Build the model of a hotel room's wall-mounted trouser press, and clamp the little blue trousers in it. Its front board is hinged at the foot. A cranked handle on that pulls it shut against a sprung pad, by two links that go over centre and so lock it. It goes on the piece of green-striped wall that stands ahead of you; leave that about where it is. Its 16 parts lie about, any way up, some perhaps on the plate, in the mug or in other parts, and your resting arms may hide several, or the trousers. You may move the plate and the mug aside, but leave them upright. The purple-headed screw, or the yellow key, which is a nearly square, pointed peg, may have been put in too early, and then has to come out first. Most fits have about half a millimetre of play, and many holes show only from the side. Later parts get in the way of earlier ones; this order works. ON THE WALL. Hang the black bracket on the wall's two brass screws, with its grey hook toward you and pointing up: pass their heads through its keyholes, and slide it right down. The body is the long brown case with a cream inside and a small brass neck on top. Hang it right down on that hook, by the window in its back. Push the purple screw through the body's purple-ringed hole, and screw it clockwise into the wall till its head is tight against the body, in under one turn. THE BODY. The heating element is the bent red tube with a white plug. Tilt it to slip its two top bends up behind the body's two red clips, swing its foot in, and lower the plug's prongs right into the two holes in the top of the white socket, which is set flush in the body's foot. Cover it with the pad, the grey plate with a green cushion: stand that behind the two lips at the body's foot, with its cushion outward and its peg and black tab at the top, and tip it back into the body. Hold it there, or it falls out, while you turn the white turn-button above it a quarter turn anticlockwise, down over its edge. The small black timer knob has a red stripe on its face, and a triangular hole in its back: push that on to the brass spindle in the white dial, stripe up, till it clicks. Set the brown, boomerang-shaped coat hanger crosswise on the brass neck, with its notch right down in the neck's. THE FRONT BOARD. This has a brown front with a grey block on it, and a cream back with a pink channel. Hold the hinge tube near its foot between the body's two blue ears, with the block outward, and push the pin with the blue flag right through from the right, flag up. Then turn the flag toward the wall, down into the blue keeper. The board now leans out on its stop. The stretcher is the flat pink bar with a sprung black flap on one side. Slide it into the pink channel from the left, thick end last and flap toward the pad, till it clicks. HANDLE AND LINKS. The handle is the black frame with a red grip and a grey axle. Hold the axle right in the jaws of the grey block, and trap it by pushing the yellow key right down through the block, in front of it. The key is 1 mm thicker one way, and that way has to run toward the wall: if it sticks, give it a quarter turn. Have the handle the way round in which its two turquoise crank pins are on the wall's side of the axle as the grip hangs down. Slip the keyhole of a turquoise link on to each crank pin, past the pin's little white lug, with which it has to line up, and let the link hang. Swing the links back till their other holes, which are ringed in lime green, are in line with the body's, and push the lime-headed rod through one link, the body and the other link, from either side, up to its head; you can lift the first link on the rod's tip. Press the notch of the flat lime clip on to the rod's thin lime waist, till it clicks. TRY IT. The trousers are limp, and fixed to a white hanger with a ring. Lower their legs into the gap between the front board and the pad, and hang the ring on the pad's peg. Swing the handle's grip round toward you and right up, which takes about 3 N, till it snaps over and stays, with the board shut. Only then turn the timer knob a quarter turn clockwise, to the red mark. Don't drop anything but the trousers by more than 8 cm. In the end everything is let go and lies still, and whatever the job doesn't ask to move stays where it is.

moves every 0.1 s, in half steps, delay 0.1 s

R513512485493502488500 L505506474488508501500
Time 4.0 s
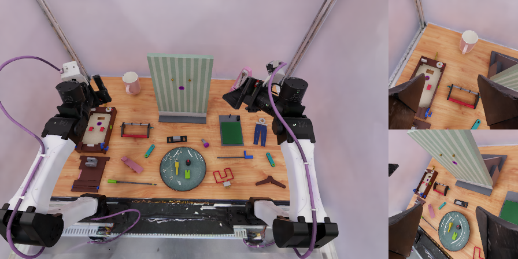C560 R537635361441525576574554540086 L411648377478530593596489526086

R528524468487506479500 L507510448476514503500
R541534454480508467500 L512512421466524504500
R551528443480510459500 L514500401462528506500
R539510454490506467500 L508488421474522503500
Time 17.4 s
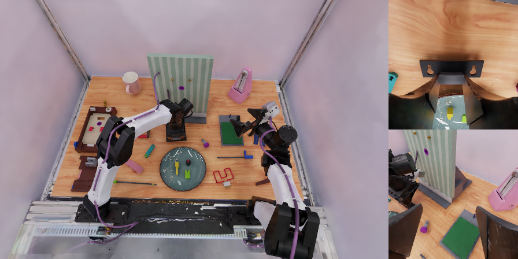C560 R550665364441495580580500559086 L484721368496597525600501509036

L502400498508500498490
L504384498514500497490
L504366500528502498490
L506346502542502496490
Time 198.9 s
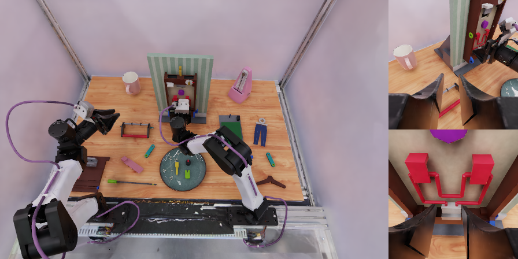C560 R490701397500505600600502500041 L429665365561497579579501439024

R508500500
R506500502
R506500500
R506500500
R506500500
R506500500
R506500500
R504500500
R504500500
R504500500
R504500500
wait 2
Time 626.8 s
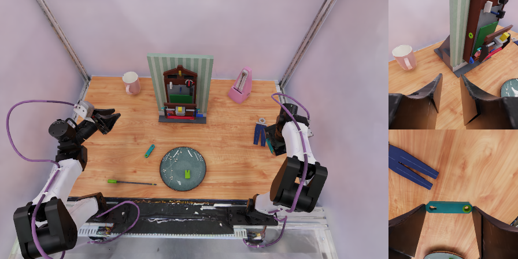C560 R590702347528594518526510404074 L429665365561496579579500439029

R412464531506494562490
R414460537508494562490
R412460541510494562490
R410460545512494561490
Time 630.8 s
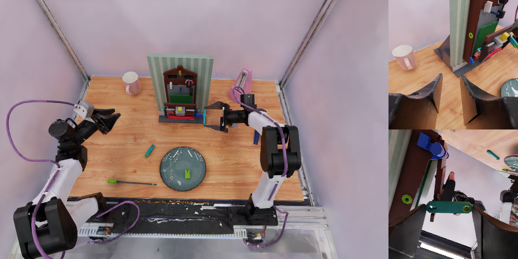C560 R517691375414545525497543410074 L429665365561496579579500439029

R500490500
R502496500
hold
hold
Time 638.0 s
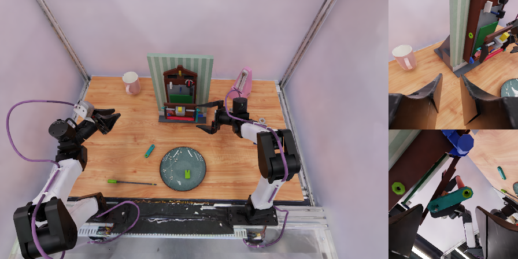C560 R508690377416535541496572431085 L429665365561496579579500439029

hold
hold
hold
hold
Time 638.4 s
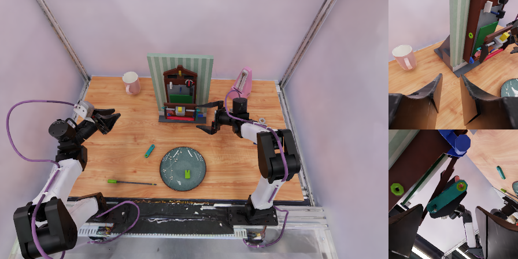C560 R509691377416535540496571430085 L429665365561496579579500439029

hold
hold
R500496500
R500496502
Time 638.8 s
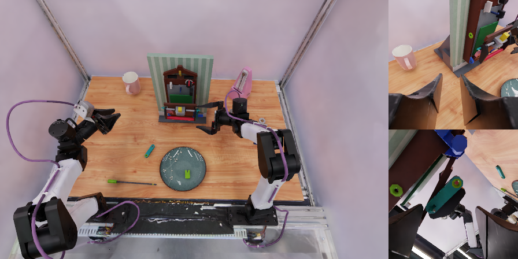C560 R509691376416536540496570429085 L429665365561496579579500439029

R500496502
R500496500
R500496502
hold
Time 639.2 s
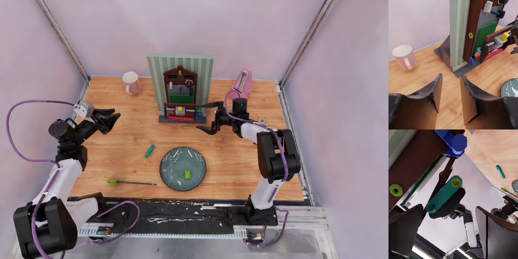C560 R509691376416536540496570429085 L429665365561496579579500439029

hold
hold
hold
hold
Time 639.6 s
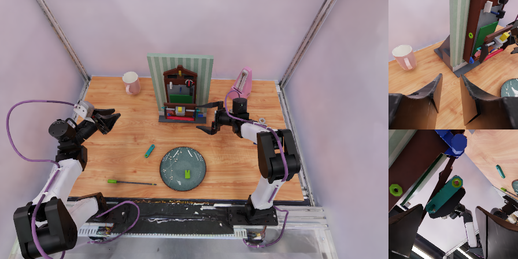C560 R509691376415536540496570429085 L429665365561496579579500439029

hold
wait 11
R518498497 L510512495490488499500
R536494494 L518526493482476497500
R550492491 L523536489472464494500
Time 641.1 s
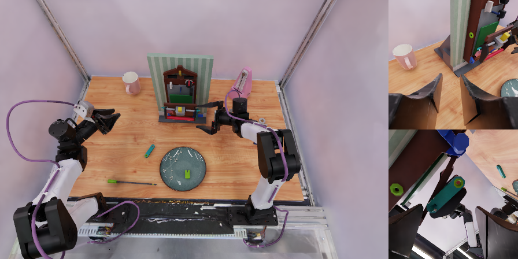C560 R508691376415535539496570429085 L429665365560497580580499440029

R557490487 L523544487467458492500
R571486480508500494500 L510554491461450492500
R577484472515498489500 L500562496457446490500
R578482467525498481500 L498564494453442491500
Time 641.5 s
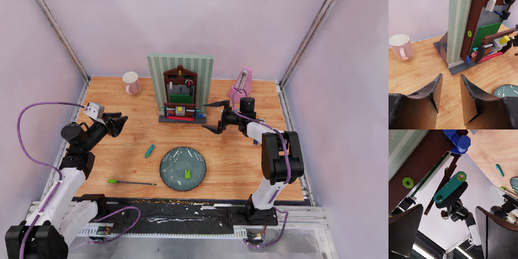C560 R517689376416535541496572431085 L437667362549504587587491451029

R576484466533496474500 L496558492455440491500
R562490464536494470500 L495546490459440490500
R550496467538494468500 L492526492465438490500
R542498472540494466500 L492514494467438490500
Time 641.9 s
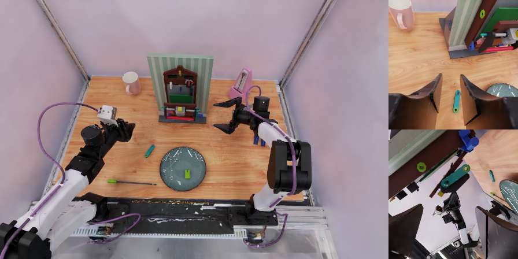C560 R528684374420536548504583444085 L441677360531524592594481473029

R539500476542496464500 L494516494467438492500
R537504480542498464500 L496522492465438492500
R537508484542500462500 L497526488465440492500
R535516484540502462500 L497526484467440492500
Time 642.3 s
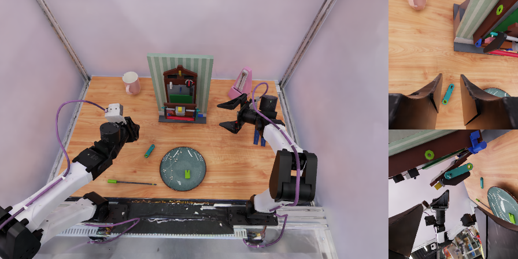C560 R532678371423535553518592465085 L445680359511539591597476499029

R533522484538504462500 L499524482467440492500
R533526484536506462500 L501524478470442494540
R533524488538506462500 L501526478470442494540
R534522494542506462500 L499530474470442496540
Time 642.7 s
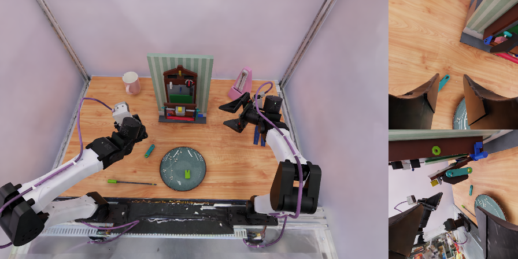C560 R534676369427534559532594486085 L449684358493554584593474525053

R534518496544506461500 L498532472468444496519
R532518498544506461500 L498532470468444498515
R532516498544506461500 L498534468468446498506
R530514500546506463500 L498536466468448500500
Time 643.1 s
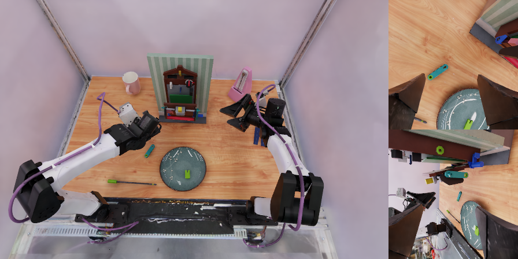C560 R537674368431531566545589506085 L452689356478568569583477550085

R530514500546506463500 L496540464468448500500
R530514500546508463500 L498546462466450500500
R530512502546508461500 L500550462464450498500
R532510502548508461500 L498564462464452498500
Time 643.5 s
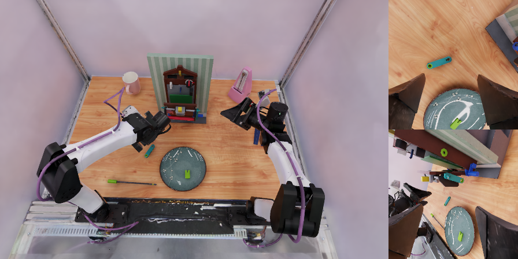C560 R539672367434525571557578525085 L455696355465578552569484571085

R532508502548508461500 L496574464462452498500
R532510502546508463500 L488578469468460500500
R530512504540508468500 L483570477476468499500
R530514506534508472500 L481554481484478501500
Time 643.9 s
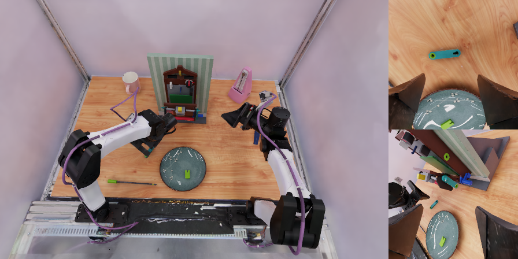C560 R540669366437517575567561542085 L456708353459586531553495585085

R532514506534510472500 L483532483488486503500
R532512502538510470500 L485520485492492504500
R534508500542510466500 L485512485492494506500
R536504500546508465500 L483506487494496508500
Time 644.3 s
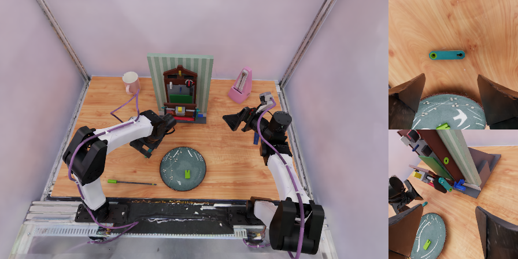C560 R542668365438511578573545552085 L456713352460588525547496588085

R538504502546510465500 L483506485494496508500
R536508502540508468500 L481506485494498508500
R530510500534508472500 L481506485492498508500
R528508498531506476500 L483504487494498508500
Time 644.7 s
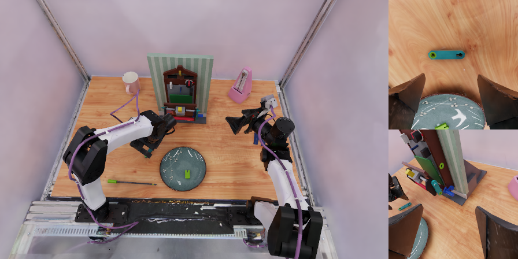C560 R546665365440503580578522558085 L456713352460588525546496589085

R528512496529506476500 L487502491494500506500
R528514494529504478500 L492500494
R524516497521504483500 L494498498
R518518497513504487500 L496498500
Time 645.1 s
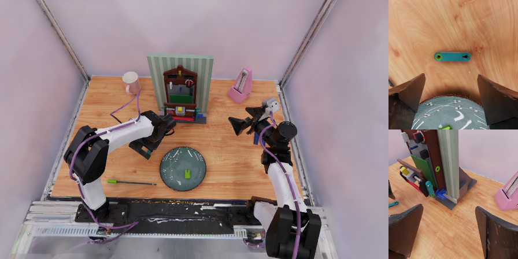C560 R548663365440497580580505560085 L455714350457588522546500589085

R512520499506506492500
R512524499502506496500
R512526501498506498500
R512530501496506498500
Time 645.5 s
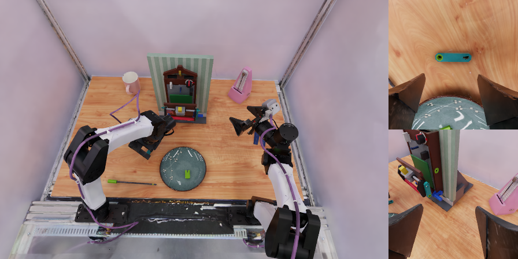C560 R549661364439494579579499561085 L454714350457588521545501589085

R512528501496506500500
R510520503496506500500
R506512504
R504504504
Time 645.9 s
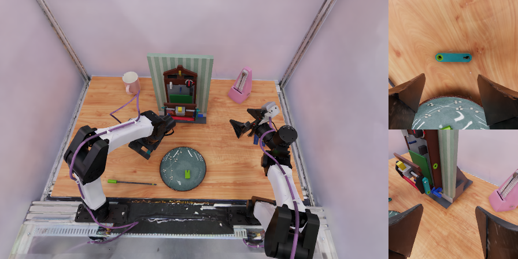C560 R549665364440496580580499560085 L454714350457588521545501589085

R504502504
R502502504
R502502504
hold
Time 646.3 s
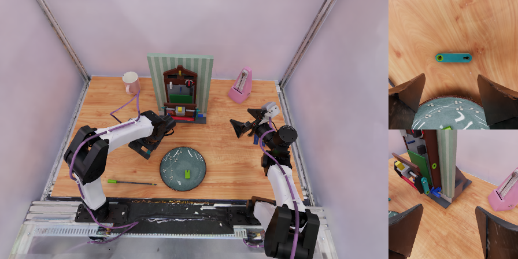C560 R550665364441496581581499559085 L454714350457588521546501589085

hold
hold
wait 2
L496518506
L491534511
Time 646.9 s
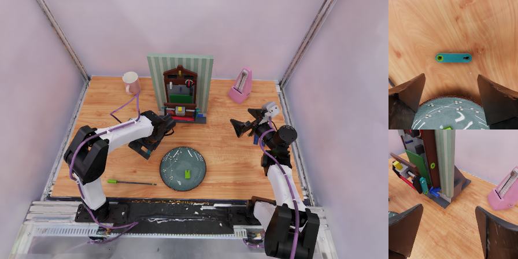C560 R550665364442496581581499558085 L454714350457587522546501589085

L487546513
L491544517
L497540516
L501536516
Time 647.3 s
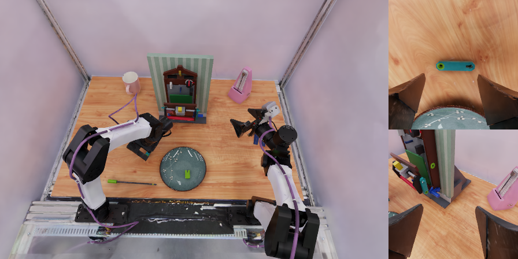C560 R550665364442496581581499558085 L451719351457588521545501589085

L503530510
L500528508
L500526508
L498528506
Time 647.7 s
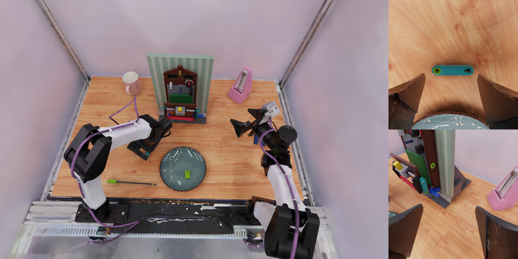C560 R550665364442496581581499558085 L451722352457588522546500589085

L498530506
L498530504
L500524504
L500518504
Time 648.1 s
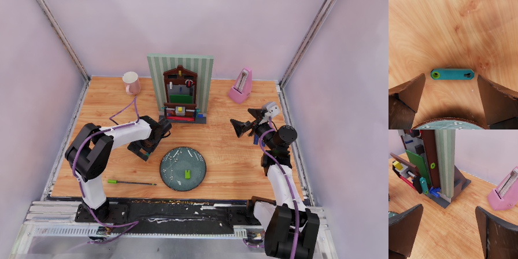C560 R550665364442496581581499558085 L450725353457588522546500589085

L502514504
L500512502
L500512500
L500512500
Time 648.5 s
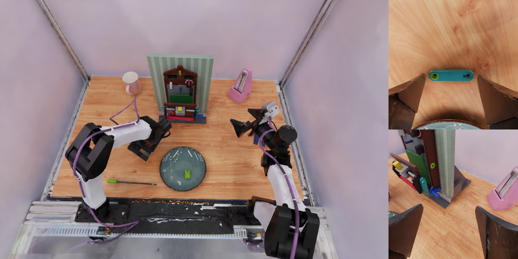C560 R550665364442496581581499558085 L450725353458588523546499589085

L500510500
L500508500
hold
hold
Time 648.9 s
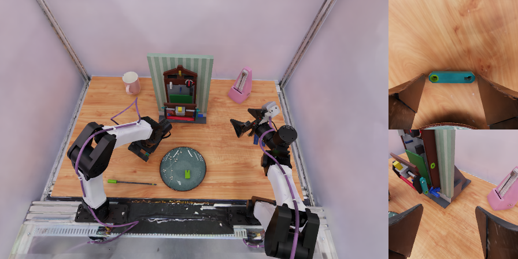C560 R550665364442496581581499558085 L450727353457588522546500589085

hold
hold
L500498500500500500460
L500498500500500500460
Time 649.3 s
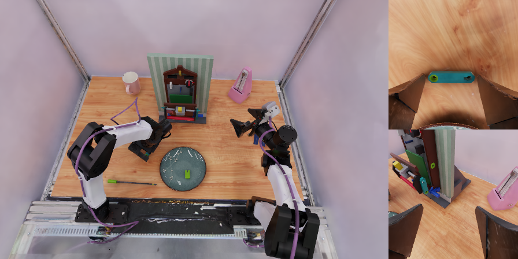C560 R550665364442496581581499558085 L450727353457588522546500589081

L500498500500500500460
L500498500500500500460
L500498500500500500460
L500498500500500500460
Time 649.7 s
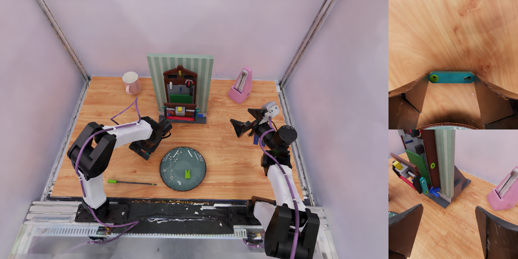C560 R550665364442496581581499558085 L450727353457588522546500589074

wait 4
L500478500
L500456500
L500436500
L502418504
L502408502
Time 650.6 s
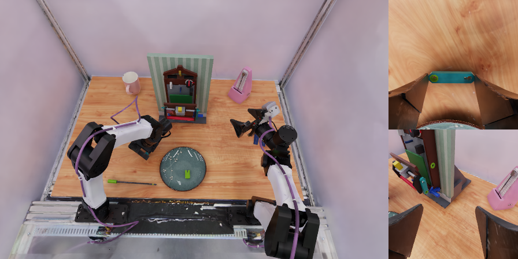C560 R550665364442496581581499558085 L450724353456587520546503589074

L500404500
L500400502503498490490
L498398506501498480490
L499404512500498466490
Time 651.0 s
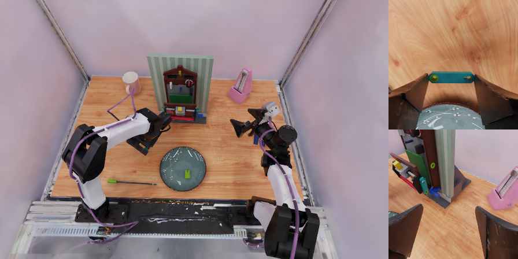C560 R550665364442496581581499558085 L450713354457588522546500589074

L501412516497500452490
L509430516495502442490
L517442517494504436490
L527452520496506434490
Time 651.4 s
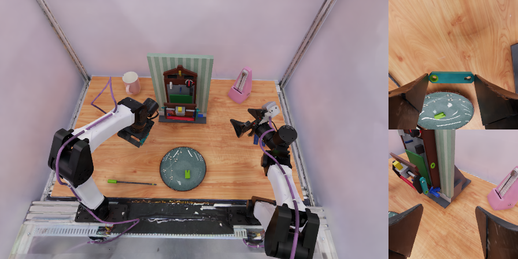C560 R550665364442496581581499558085 L446703358471594519541495591074

L536454528502508430490
L540452532504508428490
L540452534506508428490
L540452534508508427490
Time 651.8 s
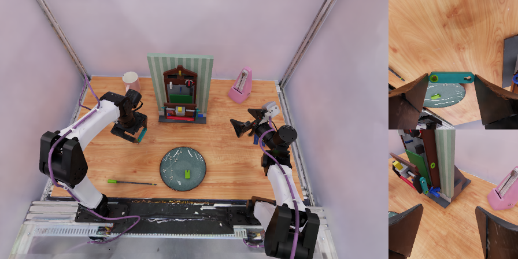C560 R550665364442496581581499558085 L445700361496599513537489592074

L540454534508508427490
L540454532508508427490
L540456532508508427490
L540462530506510428490
